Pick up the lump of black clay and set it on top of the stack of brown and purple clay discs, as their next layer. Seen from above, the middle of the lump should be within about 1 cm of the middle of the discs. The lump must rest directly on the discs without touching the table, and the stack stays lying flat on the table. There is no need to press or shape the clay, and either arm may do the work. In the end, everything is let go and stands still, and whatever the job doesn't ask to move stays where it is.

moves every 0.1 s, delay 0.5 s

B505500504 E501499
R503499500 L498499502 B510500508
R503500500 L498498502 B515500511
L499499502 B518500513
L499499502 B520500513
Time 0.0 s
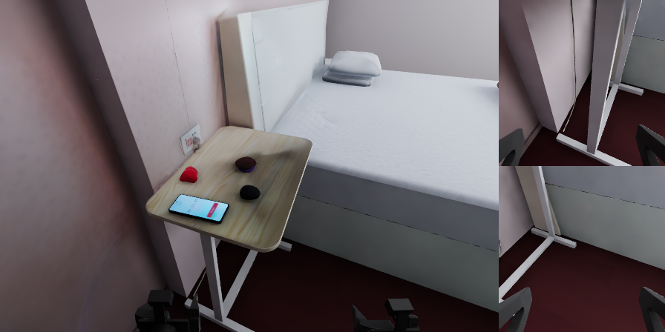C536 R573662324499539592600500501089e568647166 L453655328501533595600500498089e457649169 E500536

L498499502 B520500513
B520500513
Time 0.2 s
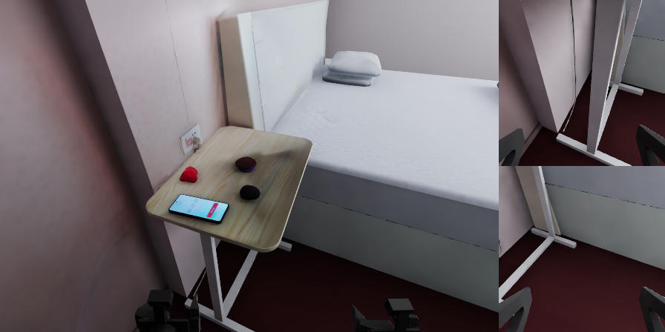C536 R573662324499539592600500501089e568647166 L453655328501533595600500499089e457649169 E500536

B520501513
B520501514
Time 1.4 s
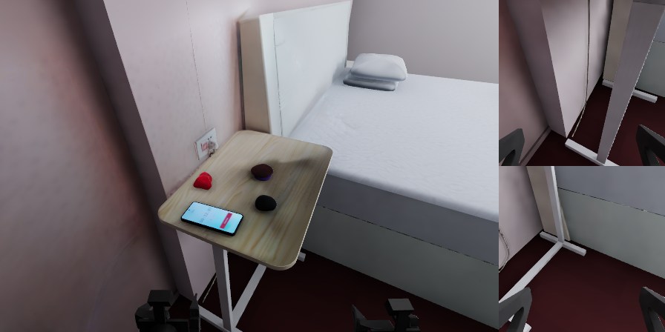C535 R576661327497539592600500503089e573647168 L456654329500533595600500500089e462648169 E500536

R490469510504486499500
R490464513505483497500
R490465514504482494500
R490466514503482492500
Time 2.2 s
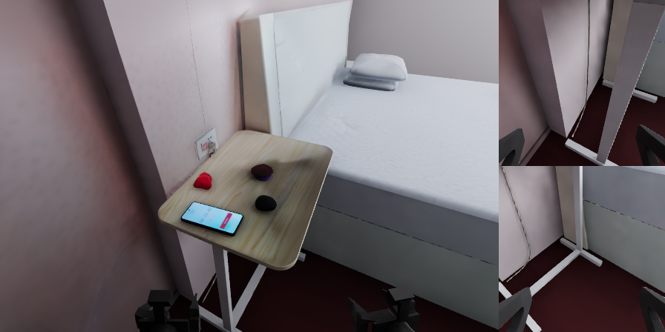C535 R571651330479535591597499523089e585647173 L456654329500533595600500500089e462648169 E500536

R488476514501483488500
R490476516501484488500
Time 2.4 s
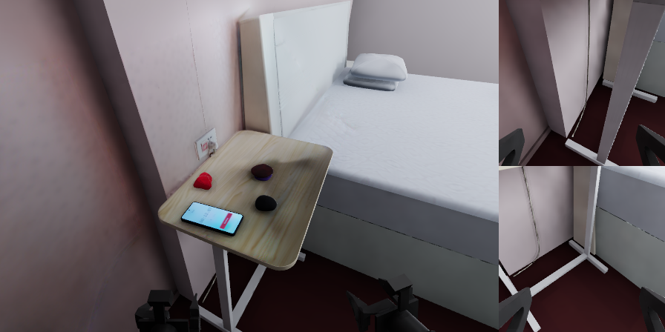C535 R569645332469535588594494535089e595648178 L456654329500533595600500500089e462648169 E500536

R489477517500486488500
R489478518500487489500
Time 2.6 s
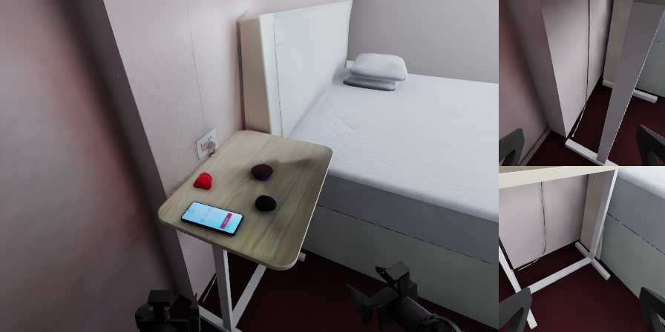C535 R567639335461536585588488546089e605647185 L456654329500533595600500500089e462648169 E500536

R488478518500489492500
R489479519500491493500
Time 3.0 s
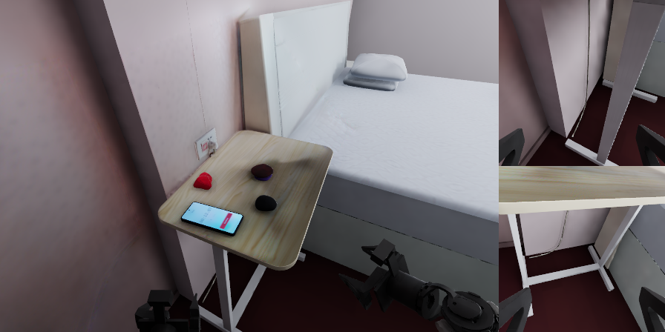C535 R560630339447543574572476565089e622642202 L456654329500533595600500500089e462648169 E500536

R487482520497494498500
R485482521497495499500
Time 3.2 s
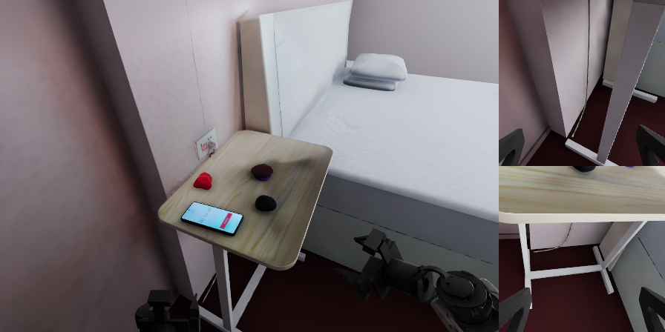C535 R557627342444547568564472572089e628640211 L456654329500533595600500500089e462648169 E500536

R483483521497495500500
R483484522496495500500e498488543
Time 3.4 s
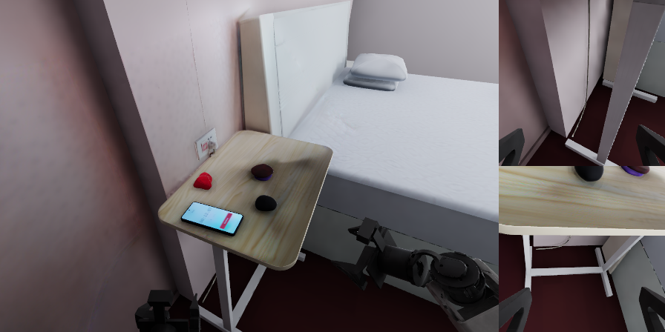C535 R554624345441550564558471576089e631637220 L456654329500533595600500500089e462648169 E500536

R481485523495496500500e496487543
R480485523495495500500
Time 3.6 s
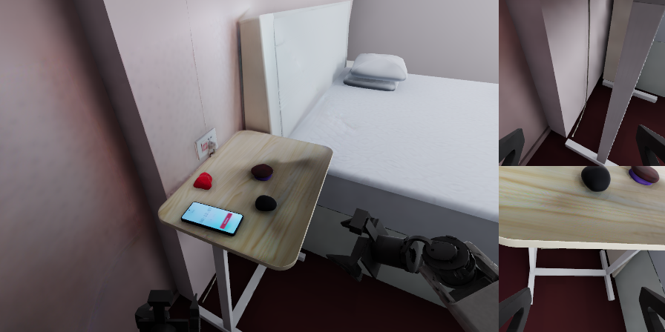C535 R550621348439552559553471580089e632636228 L456654329500533595600500500089e462648169 E500536

R480485525494496500500
R478486525494496501500
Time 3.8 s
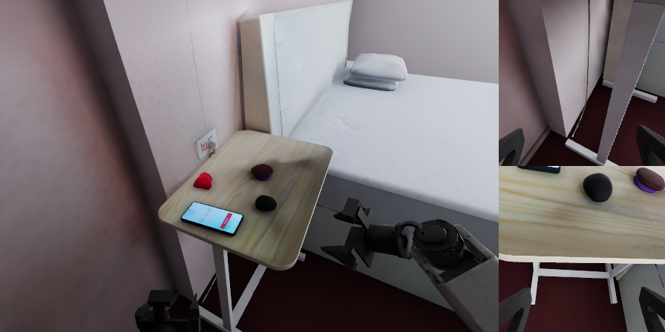C535 R547619351437554555549473583089e632634236 L456654329500533595600500500089e462648169 E500536

R477488524493496501500
R478490524493497500500
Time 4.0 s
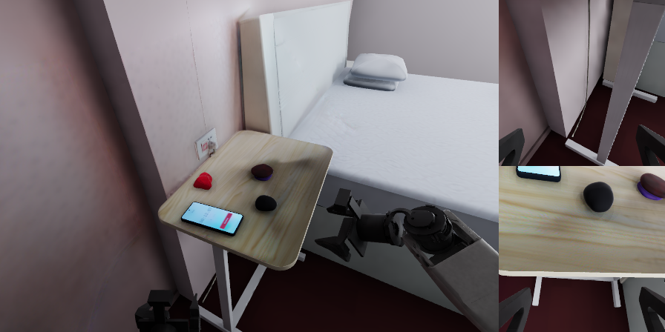C535 R543617354435556551546476585089e631632243 L456654329500533595600500500089e462648169 E500536

R480491523494498499500
R481491520494498500500
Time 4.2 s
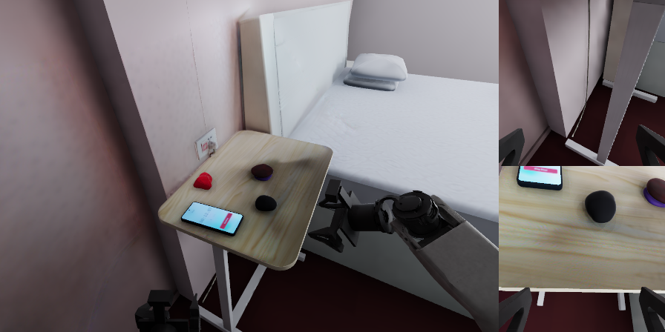C535 R540615358433559546543480588089e630630252 L456654329500533595600500500089e462648169 E500536

R483494518495498500500e491484529
R484496517495499499500e492483526
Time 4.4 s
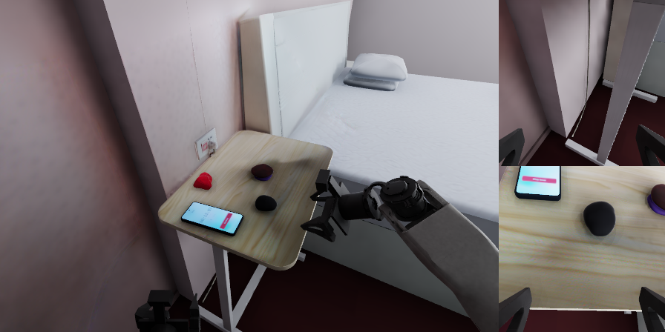C535 R535614363432561541540485590089e627628259 L456654329500533595600500500089e462648169 E500536

R487496515495499498500
R488496515495499498500
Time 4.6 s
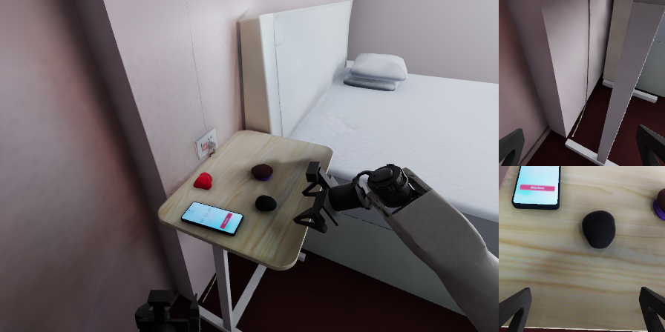C535 R531613367431563536538490592089e623626267 L456654329500533595600500500089e462648169 E500536

R492496509
R497496505
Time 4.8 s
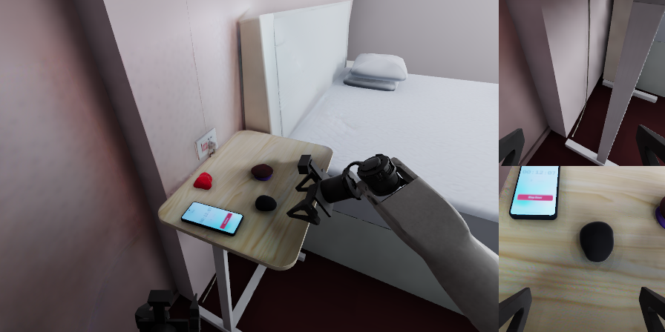C535 R527612370431565531536494593089e621623272 L456654329500533595600500500089e462648169 E500536

hold
hold
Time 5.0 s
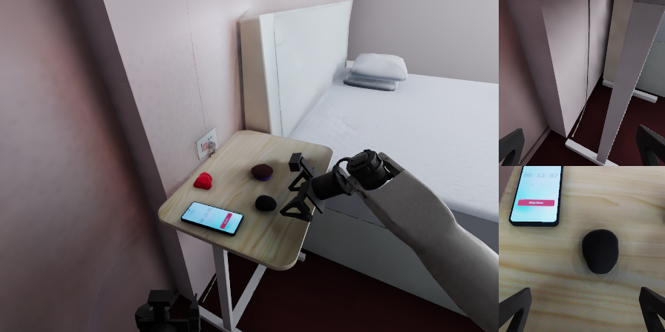C535 R523613372431567527535498594089e619620277 L456654329500533595600500500089e462648169 E500536

hold
hold
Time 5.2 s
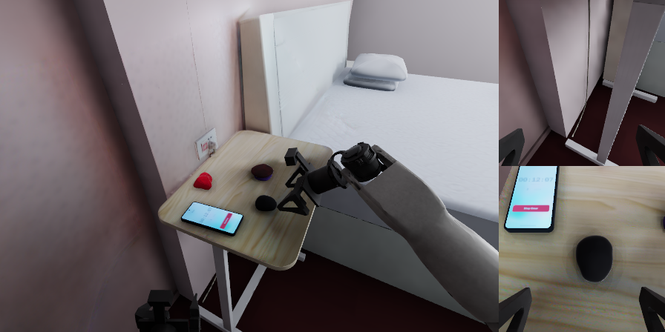C535 R522612375431568525535500594089e618618280 L456654329500533595600500500089e462648169 E500536

hold
hold
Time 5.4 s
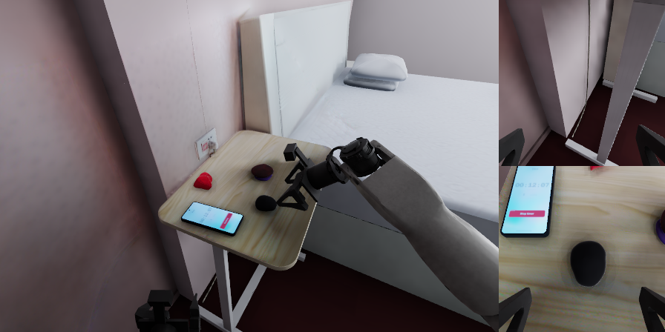C535 R522611376432568526535499594089e617617282 L456654329500533595600500500089e462648169 E500536

hold
hold
R494506504500500500495
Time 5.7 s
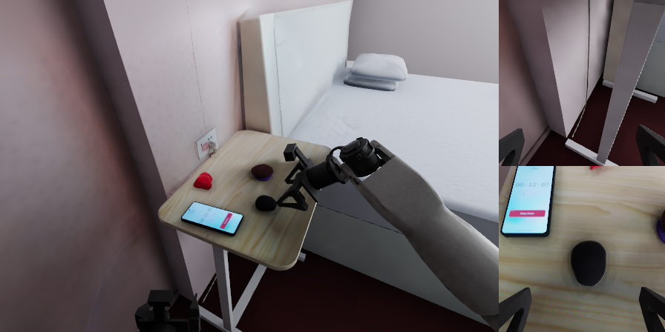C535 R522611376432568526535500594089e617617282 L456654329500533595600500500089e462648169 E500536

R488513508500500500495
R482518509500500501492
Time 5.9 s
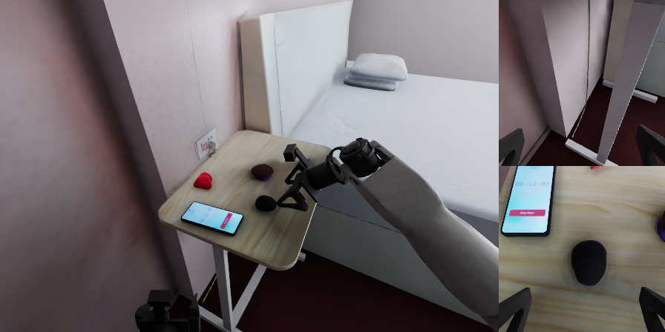C535 R522611376432568526535500594089e617617282 L456654329500533595600500500089e462648169 E500536

R482518509501500501492
R485518507501500500492
R488517506500500500493
R491513505
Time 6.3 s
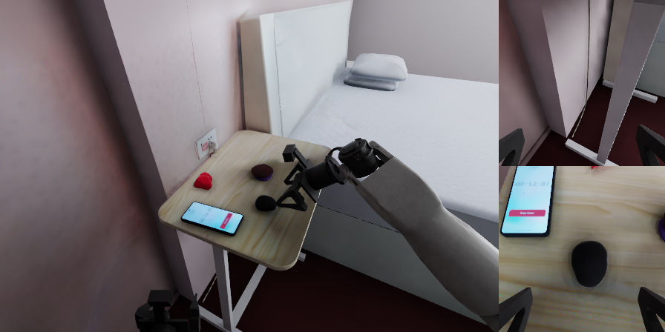C535 R520612376432569525535500594086e616618282 L456654329500533595600500500089e462648169 E500536

R494510505e499499502
R495508503e502497502
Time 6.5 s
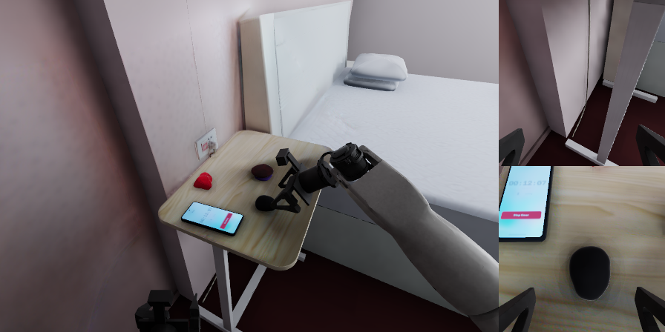C535 R517616378431568525535500594080e613619283 L456654329500533595600500500089e462648169 E500536

R497507503
R500502505
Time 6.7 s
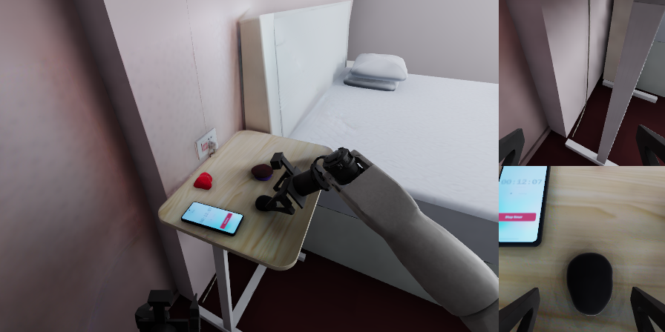C535 R514620379432568525535500594074e610621283 L456654329500533595600500500089e462648169 E500536

R499501505
R498502504
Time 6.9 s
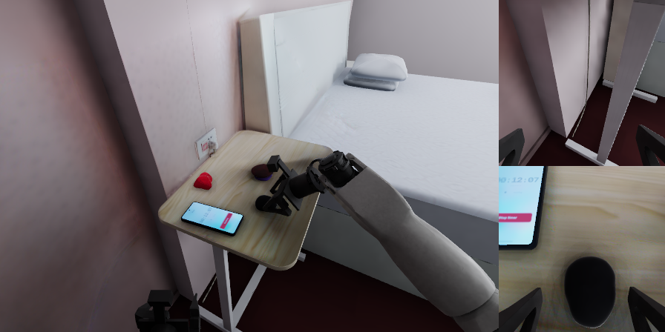C535 R512622380432568525535500594071e609621283 L456654329500533595600500500089e462648169 E500536

R498502503
R498501503
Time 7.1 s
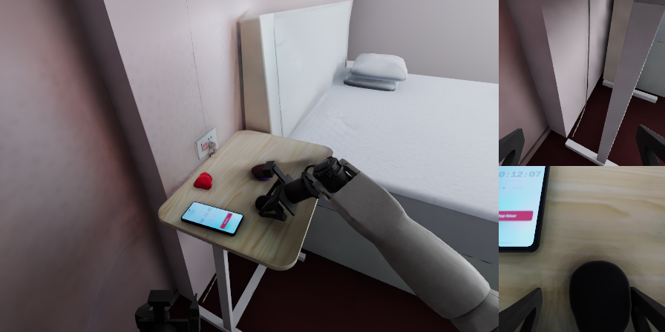C535 R510626379431569523534501594071e608622283 L456654329500533595600500500089e462648169 E500536

R498501503e503496503
R499500503501501500495e504496502
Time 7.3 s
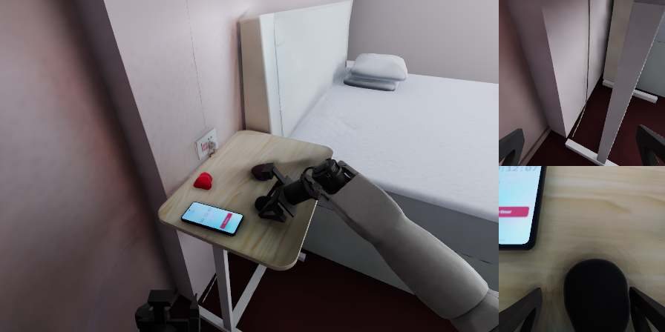C535 R510628379432569524534501594071e608622283 L456654329500533595600500500089e462648169 E500536

R501499502501500500495
R503498502501500500492
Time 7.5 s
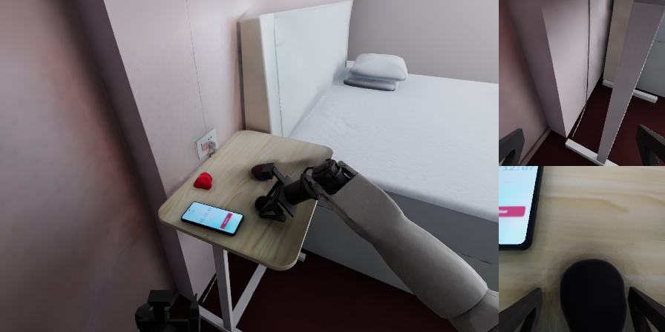C535 R510628380432569524534501594071e608622283 L456654329500533595600500500089e462648169 E500536

R503499502500500500492
R503499502500501500492
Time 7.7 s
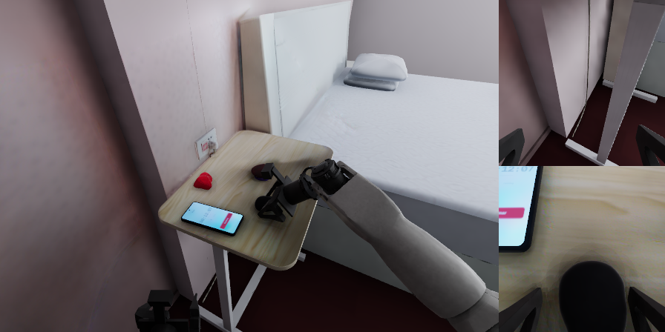C535 R509628381432569524534501594071e608622283 L456654329500533595600500500089e462648169 E500536

R503499502501501500492
R502499501501500500492
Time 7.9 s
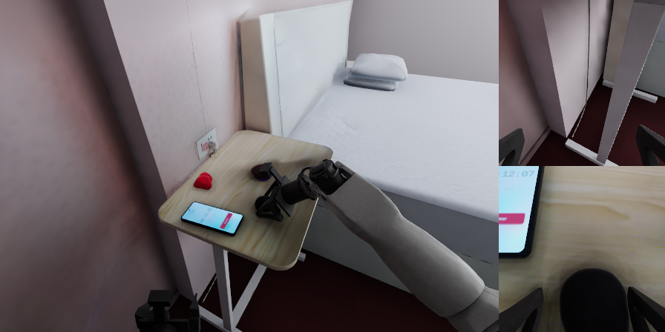C535 R508628381431568525534501594067e608621284 L456654329500533595600500500089e462648169 E500536

R501500500500500500492
R501499501500500500492
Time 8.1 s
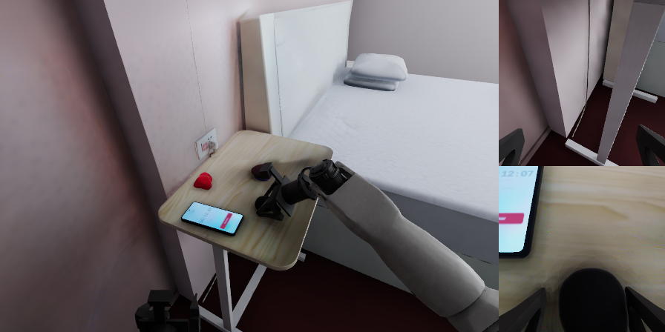C535 R508628381431568525534501594062e608621284 L456654329500533595600500500089e462648169 E500536

R500500500500500500492
R500500500500500500492
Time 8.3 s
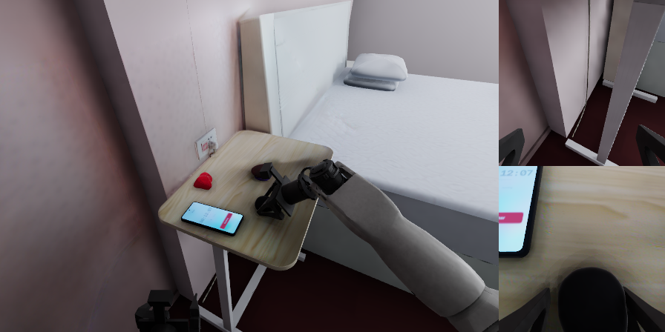C535 R508628381431568525535501594055e608621284 L456654329500533595600500500089e462648169 E500536

R500500500500500500492
R500500500500500500495
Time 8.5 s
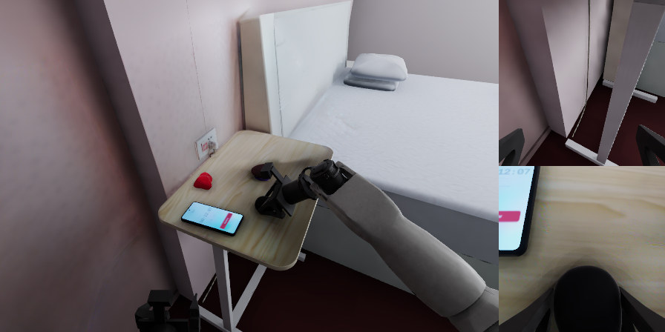C535 R509628381431568525535500594049e608621284 L456654329500533595600500500089e462648169 E500536

R500500500500500500495
R500500500500500500506
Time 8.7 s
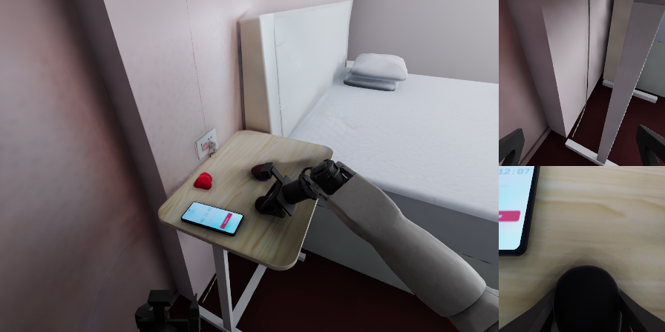C535 R509628381431568525535500594044e608621284 L456654329500533595600500500089e462648169 E500536

hold
hold
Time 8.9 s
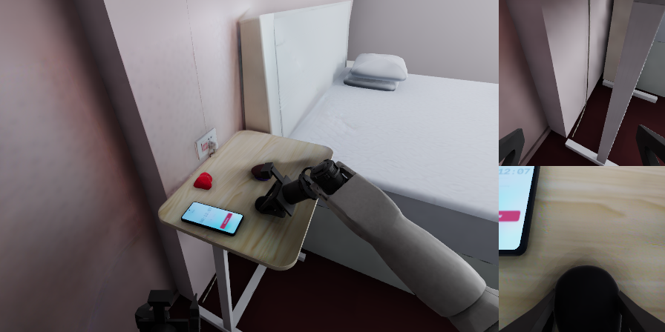C535 R509628381431568525535500594043e608621284 L456654329500533595600500500089e462648169 E500536

hold
R501488504
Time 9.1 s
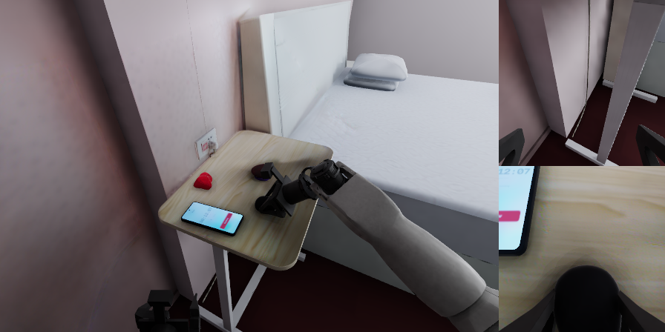C535 R509628381431568525535500594043e608621284 L456654329500533595600500500089e462648169 E500536

R502477508
R504468521500503500500
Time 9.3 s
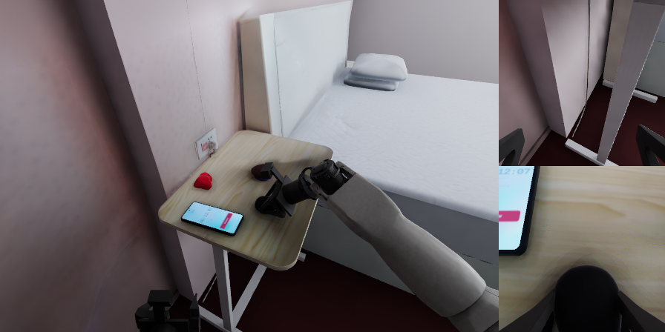C535 R509628381431568525535500594043e608621284 L456654329500533595600500500089e462648169 E500536

R506464532501505500500
R508466542501506500500
R504467545501505500500
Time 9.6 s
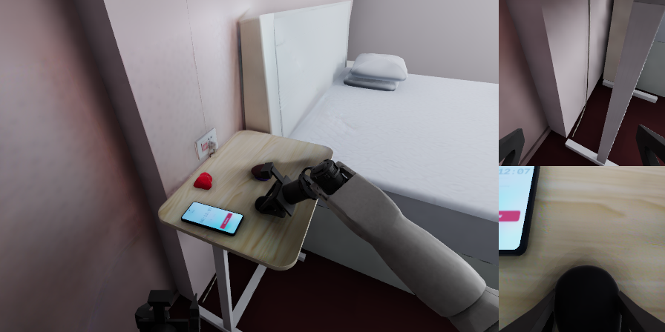C535 R509628381431568525535500594043e608621284 L456654329500533595600500500089e462648169 E500536

R504473543500505501500e487472526
R504477539501505501500
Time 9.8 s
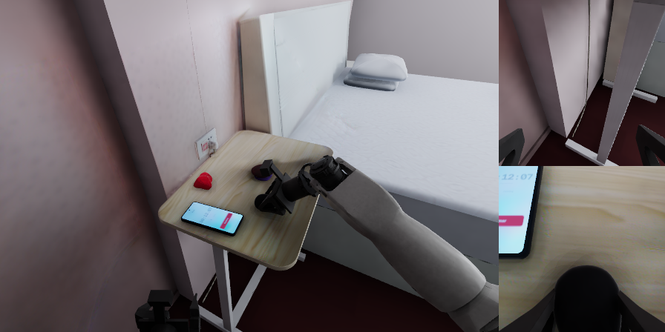C535 R509625382432569525535501594043e608619286 L456654329500533595600500500089e462648169 E500536

R503482531501504500500
R501488525501503500500
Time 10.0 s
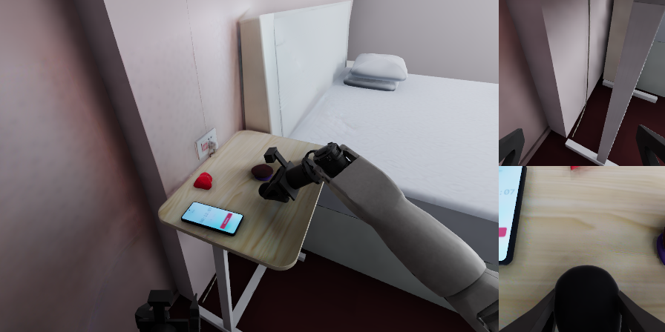C535 R512619390433569528539500592043e607615290 L456654329500533595600500500089e462648169 E500536

R497493512
R496497504
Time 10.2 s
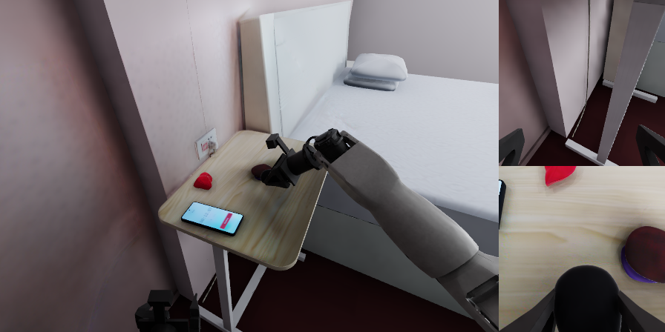C535 R514613399434569530542501591043e604610295 L456654329500533595600500500089e462648169 E500536

R497500500
R497500499
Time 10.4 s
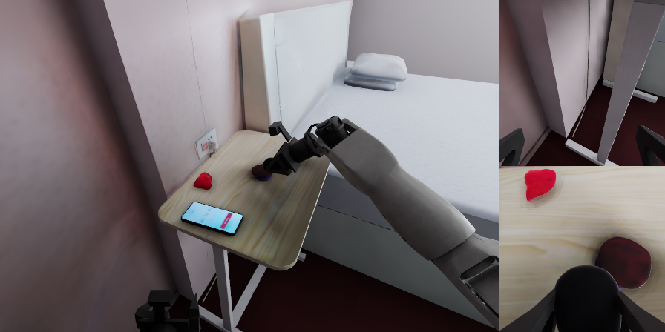C535 R515608406435569533546501589043e603605299 L456654329500533595600500500089e462648169 E500536

R497500499
R497500499
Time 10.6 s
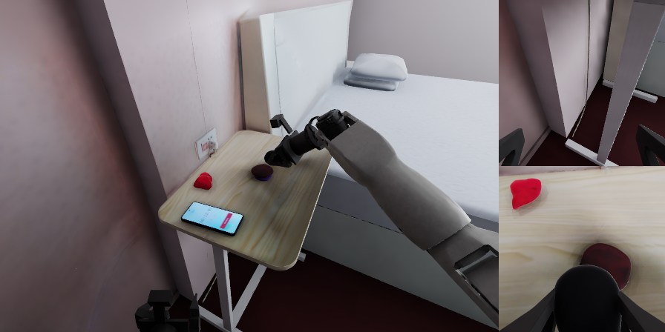C535 R516606410436568535548500588043e601603301 L456654329500533595600500500089e462648169 E500536

R497500500
R498501500
